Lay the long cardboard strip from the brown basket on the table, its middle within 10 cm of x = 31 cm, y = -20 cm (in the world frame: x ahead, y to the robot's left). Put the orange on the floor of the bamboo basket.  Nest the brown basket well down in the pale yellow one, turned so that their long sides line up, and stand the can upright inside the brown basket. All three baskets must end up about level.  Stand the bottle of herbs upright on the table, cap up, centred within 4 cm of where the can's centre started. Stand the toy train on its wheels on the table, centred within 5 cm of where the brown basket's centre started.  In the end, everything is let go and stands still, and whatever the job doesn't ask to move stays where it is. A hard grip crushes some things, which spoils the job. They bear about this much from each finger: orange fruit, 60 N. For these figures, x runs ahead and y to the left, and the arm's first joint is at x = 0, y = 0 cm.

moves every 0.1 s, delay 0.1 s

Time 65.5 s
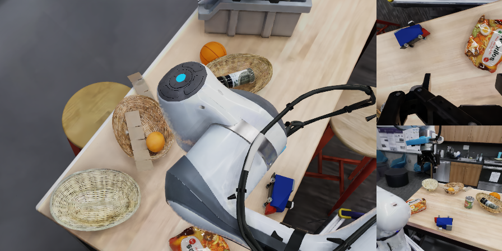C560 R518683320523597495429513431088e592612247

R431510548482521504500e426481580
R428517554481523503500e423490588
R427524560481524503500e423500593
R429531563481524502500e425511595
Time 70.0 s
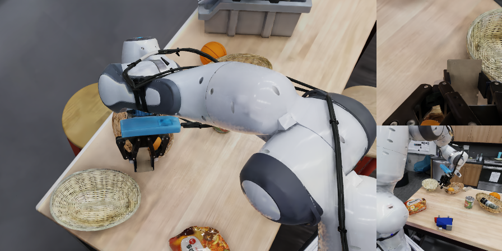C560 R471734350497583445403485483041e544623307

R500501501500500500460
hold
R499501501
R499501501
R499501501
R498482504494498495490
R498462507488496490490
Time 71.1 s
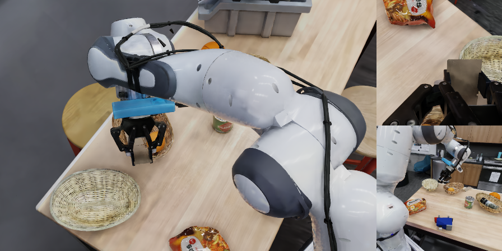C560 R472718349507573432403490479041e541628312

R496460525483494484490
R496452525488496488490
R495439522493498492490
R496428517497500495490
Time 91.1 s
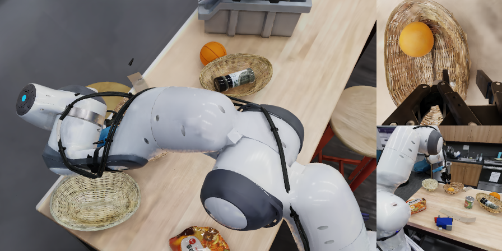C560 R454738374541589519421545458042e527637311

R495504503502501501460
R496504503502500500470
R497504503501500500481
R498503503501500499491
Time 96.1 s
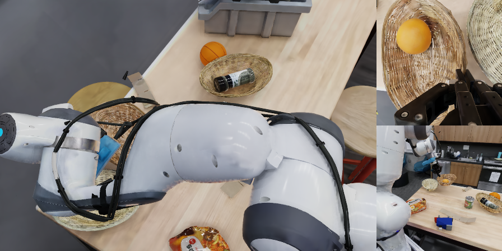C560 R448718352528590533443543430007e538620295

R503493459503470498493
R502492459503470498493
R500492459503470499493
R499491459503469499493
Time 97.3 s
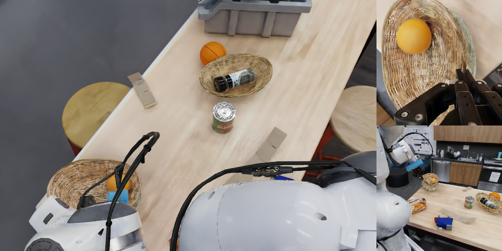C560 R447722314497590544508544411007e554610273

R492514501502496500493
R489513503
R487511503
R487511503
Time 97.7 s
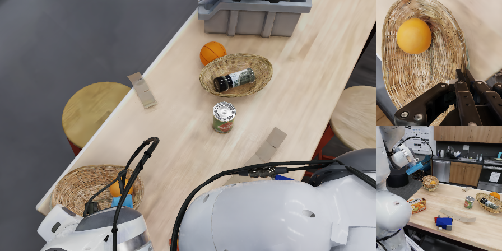C560 R449728313497589545513545412007e553610274

R487510503
R487509503
R487505503
R488505503
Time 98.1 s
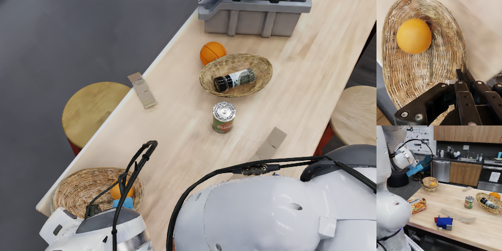C560 R449732313497589545513545412007e551611276

R488506503
R488507503
R489507503
R489506503
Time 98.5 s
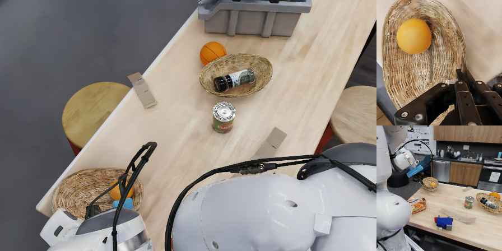C560 R448733313496589546513546412007e550611277

R490505502
R490504502
R490504502
R490504502
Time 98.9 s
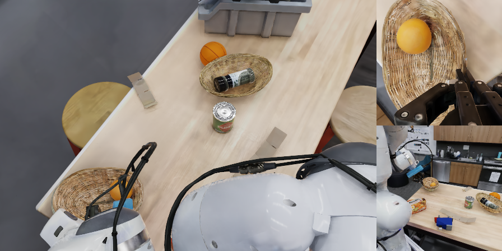C560 R448733313496589546513546412007e550611277

R490504502
R491503501
R492503500
R494501499
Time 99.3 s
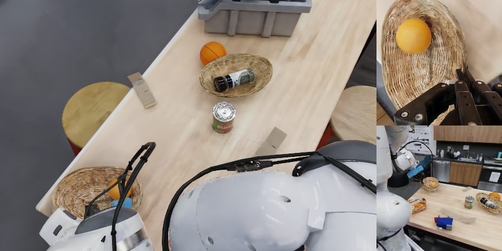C560 R447734314495589546512546412007e549612278

R497500498
R499499498
R501498499
R501498499
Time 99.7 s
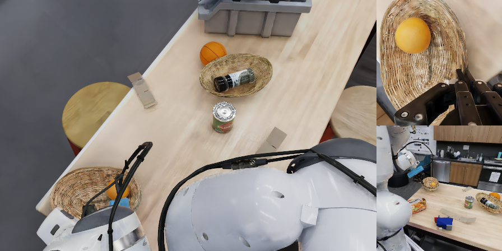C560 R445734314495589545512546412007e547612279

R501498500
R502498500
R502498500
R502498501
R502498501
R502498501
R502498501
R502498501
R502498501
R502498501
R502498501
R502498501500500500519
R502498501500500500519
R502498501500500500518
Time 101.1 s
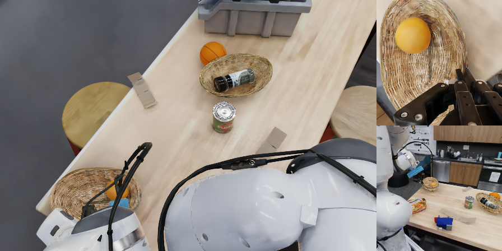C560 R445734313495589545513546412013e547612279

R502499500500500500508
R502500500
R502501500
R502501500
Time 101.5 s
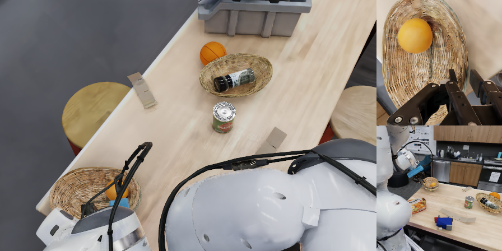C560 R445734314495589546512546412027e548612279

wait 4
R500492496
R501485492
R503465483
R505447474
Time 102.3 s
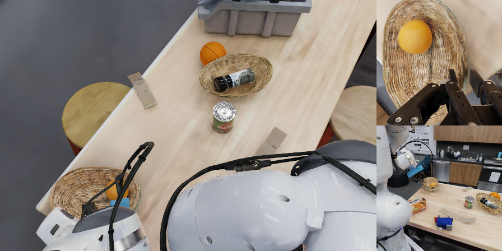C560 R446732313495589545512545412027e550611277

R515453487500499499500
R524464504499499499500
R531482522497499499500
R535495532496499499500
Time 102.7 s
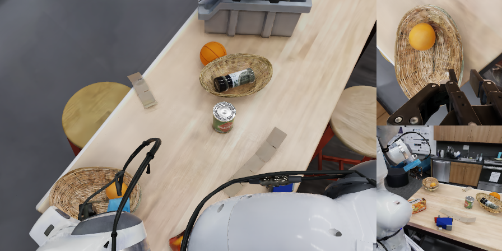C560 R449719310495590544511544411027e558609270

R533501536495499499500
R531503535494499500500
R529502533494498501500
R528501532495498501500
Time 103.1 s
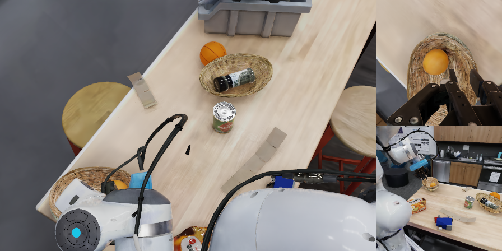C560 R460719320498592539511539408027e564608267

R528500532495498501540
R528500532495498501540
R527500533495498501540
R527501533495498501540
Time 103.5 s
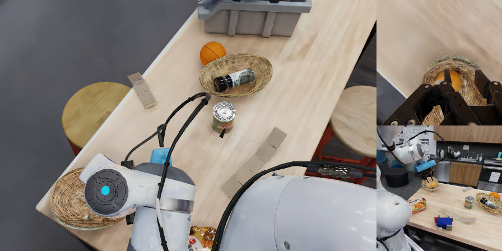C560 R470719331499594533511533406045e569607266

R527501533495498501539
R527501533495498501529
R526501534496499501520
R526501534496499501510
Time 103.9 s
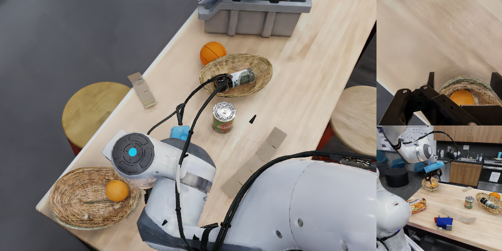C560 R480719341499596528511528405083e571607266

R526502535496499501500
R526502535495498501500
R527502535495498501500
R526502536495498500500
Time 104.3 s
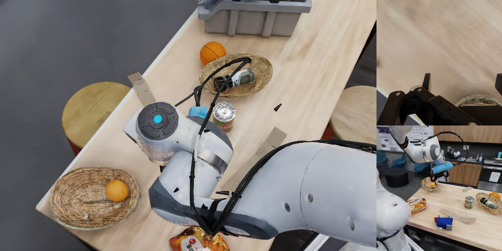C560 R489719351499597523511523403088e573607268

R526502536495499500500
R525502537495499499500
R525502538495499499500
R525502539494499498500
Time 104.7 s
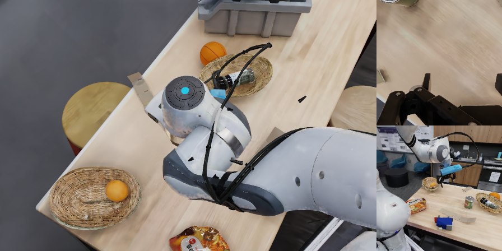C560 R499719360497598518511519402088e574607269

R524503541494499498500
R524503542493499498500
R524504543493499498500
R524504544493499497500
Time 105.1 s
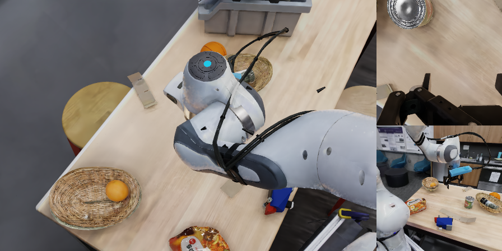C560 R508719370497599513511514402088e574607273

R524505544494499497500
R524505544494499497500
R523505542494499497500
R520505539494499497500
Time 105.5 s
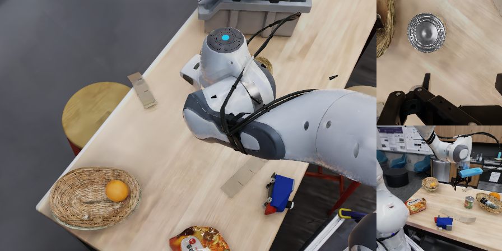C560 R518719380497600508511509401088e572607278

R516505535494499497500
R509505527496499498500
R507506523496499498500
R506506521497499498500
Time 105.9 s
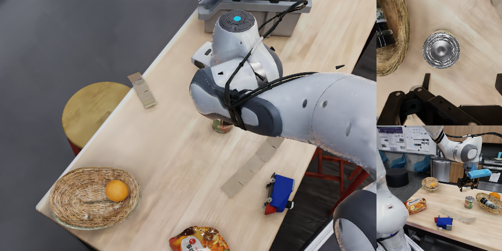C560 R523719387498600505511505401088e570608283

R506505520497499498500
R506504519497499498500
R506504518497500498500
R506504518497500498500
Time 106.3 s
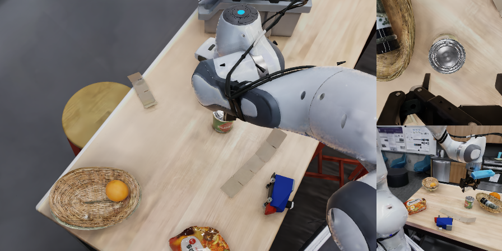C560 R526719390498600503511503401088e568609285

R505505518497500498500
R505505517497499498500
R503505515498499498500
R501505513
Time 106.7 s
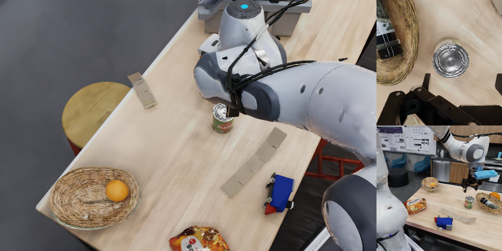C560 R527719392498600502511502401088e568609287

R500505511
R499505509
R500505509
R500505509
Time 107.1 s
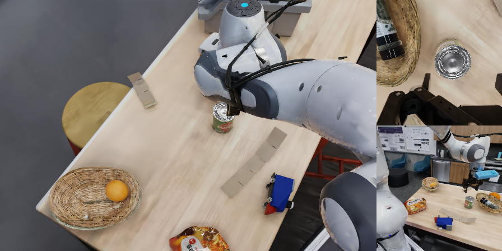C560 R528719393499600501511501401088e567609288

R500504507
R500502504
hold
hold
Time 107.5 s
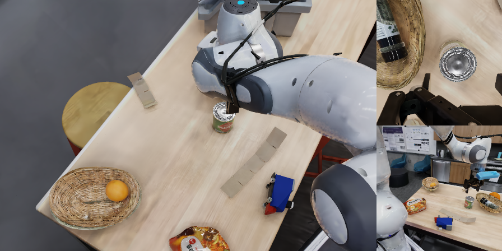C560 R528721395500600500511500401088e565610291

R500498498
R500498498
R500498497
R500498497
R500498497
R500498497
R500499497
R500499497
R500500498
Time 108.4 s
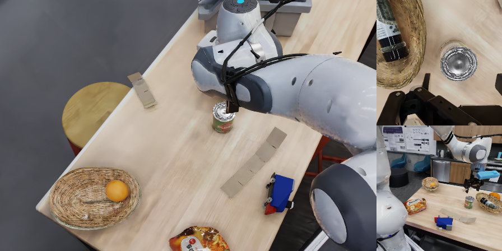C560 R528720395500600500511500401088e565610291

R500501498
R500502498
R500502498
hold
hold
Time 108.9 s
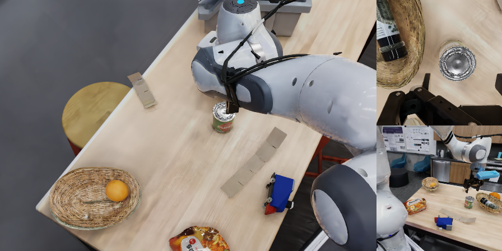C560 R528720395500600500512500401088e566610291

hold
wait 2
R499514502
R497528502
R497537502
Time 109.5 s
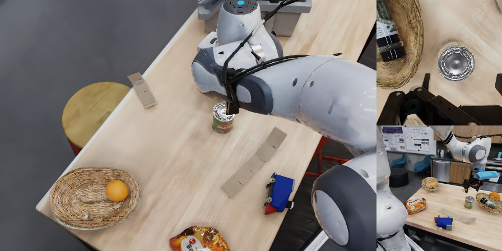C560 R528721394500600500511500401088e565610291

R498542504
R498539505
R499533506
R499526507
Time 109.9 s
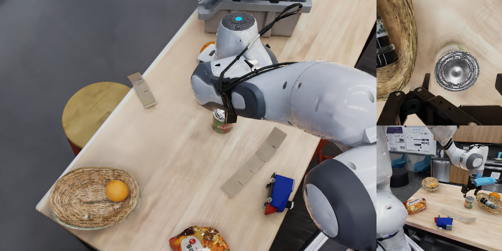C560 R527731393500600500511500401088e563611293

R499522507
R499518506
R499516505
R499512505
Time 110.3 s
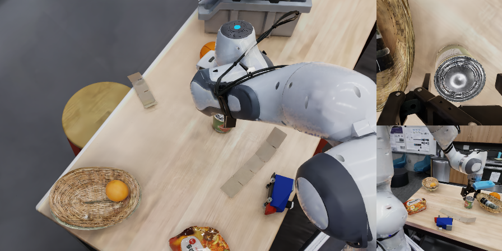C560 R527736393500600500511500401088e562612296

R499509505
R499507505
R499506506
R499505506501499500460
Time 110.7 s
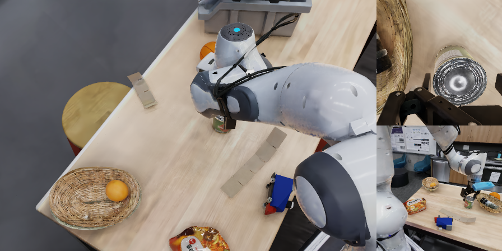C560 R527738393500600500511500401088e561613296

R499505506501499500460
R499505505500499500460
R499504503500500499460
R499504502499500499460
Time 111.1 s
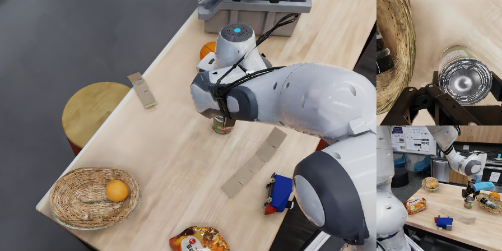C560 R527738394499600501511501401068e561613297

R499504502499500499460
R499504502499500499460
R499504502
R499504502
R499504502
R499504502
R499487502
R499471502
R499454502
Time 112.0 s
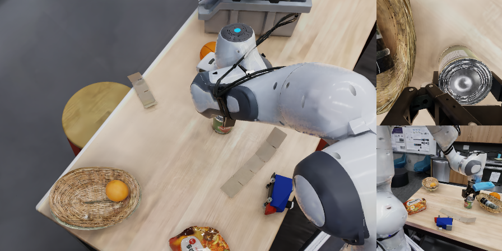C560 R527738394499600500511501401068e561613296

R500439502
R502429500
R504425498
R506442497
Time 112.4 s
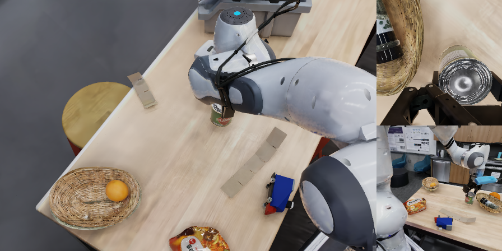C560 R526726395498600499512499401068e563611294

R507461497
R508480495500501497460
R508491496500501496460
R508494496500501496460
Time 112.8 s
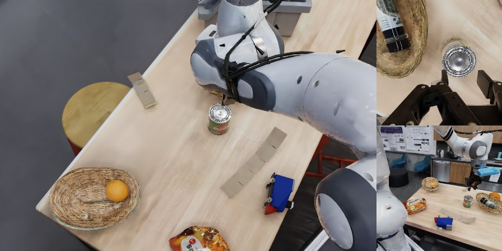C560 R525715395497600500512501401043e566610289

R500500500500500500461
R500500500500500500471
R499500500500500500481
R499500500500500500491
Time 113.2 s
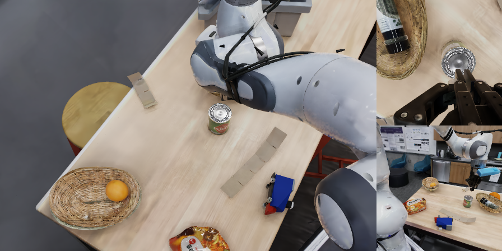C560 R526715395498600500513500401004e566610289

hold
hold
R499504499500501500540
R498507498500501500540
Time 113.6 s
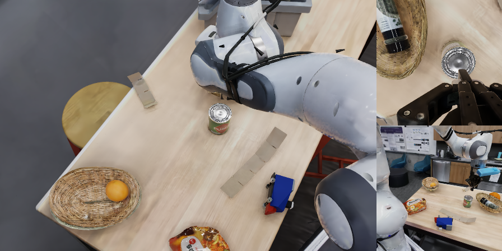C560 R526715395498600500513500401002e566610289

R497509497500501499540
R496511496500502499540
R496511497501502499540
R496511497501503499540
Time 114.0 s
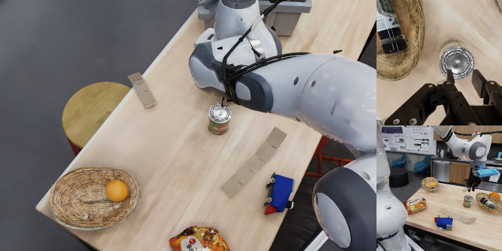C560 R525718394499600499513499401038e566610290

R497509498502503499540
R497506499502502499536
R498504501502502499526
R499502502502501500517
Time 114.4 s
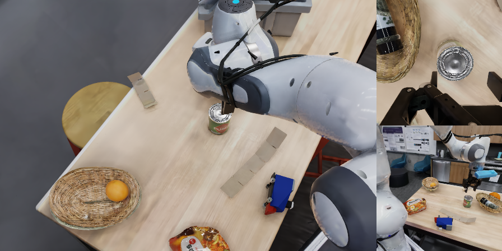C560 R525720393499600498512498401076e565610290

R499502502502501500507
R499502502
R499502501
hold
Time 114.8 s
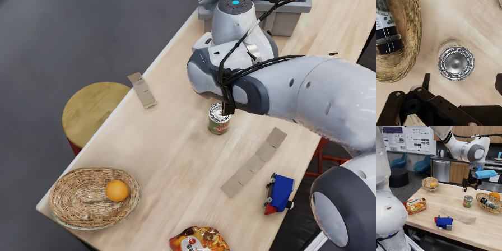C560 R525720393499600499512499401088e565610290

hold
hold
hold
hold
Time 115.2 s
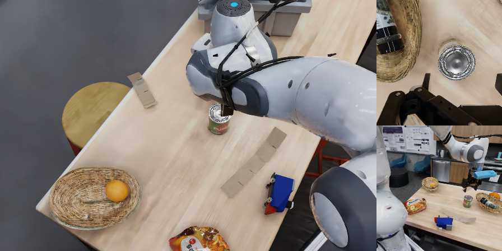C560 R524721393500600500512500401088e565610290

R502499500
hold
hold
hold
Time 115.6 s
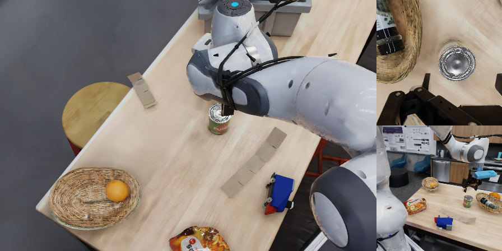C560 R524721393500600500511500401088e565610290

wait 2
R498513500
R497527501
R497536502
R497541502
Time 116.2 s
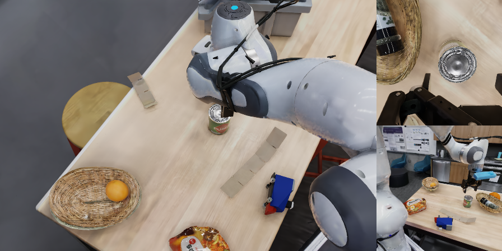C560 R524723393500600500511500401088e564610291

R497537502
R497531502
R497524501
R496519501
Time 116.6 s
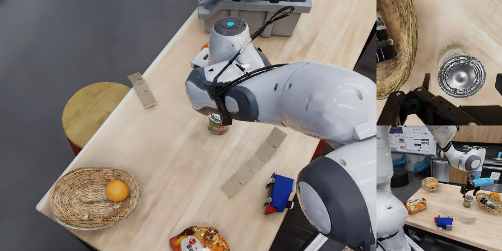C560 R525734393501600501512500401088e562612295

R496516500
R496514499
R496510499
R495507500
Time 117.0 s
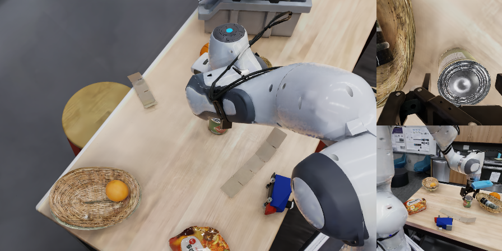C560 R525738393502600501512501401088e561613297

R495505500
R495504500
R495504500499501502460
R495504500499501502460
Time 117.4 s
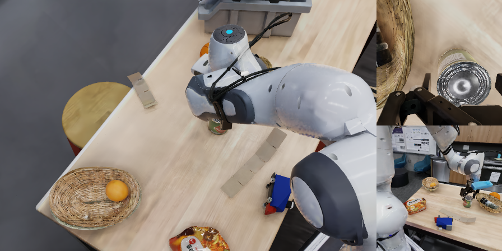C560 R525738393502600501511501401087e560613297

R495503500499500502460
R497503501499500501460
R499499500499499501460
R499499500499499501460
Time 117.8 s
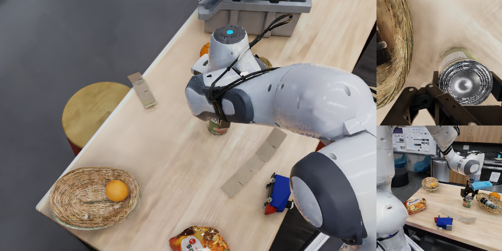C560 R524738393500600500510500401068e560613297

R499499500499499501460
hold
hold
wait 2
R500483501
